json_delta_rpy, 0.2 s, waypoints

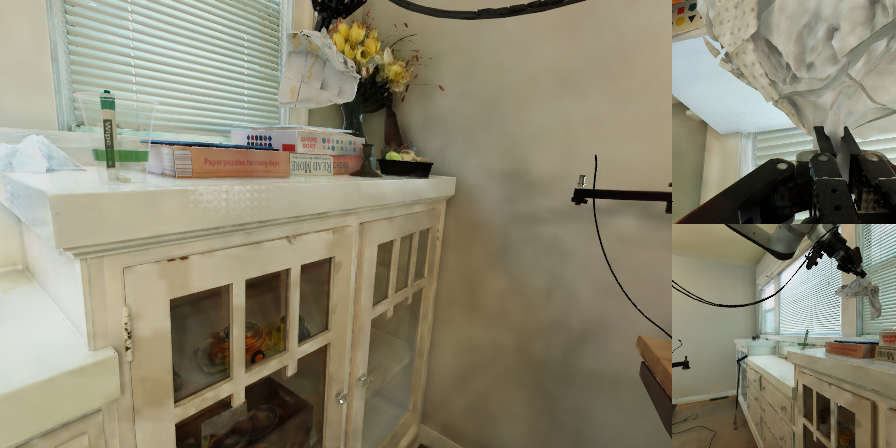R 775 -173 308, 58 -39 -71, 57 82 1, 9. Camera 396 509 63, 42 -89 -20, -90 -44 6

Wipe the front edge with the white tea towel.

{"arm": {"position": {"x": 17.0, "y": -39.6, "z": -1.0}, "rotation": {"roll": -0.7, "pitch": -0.2, "yaw": 0.2}, "grip": 0.00}}
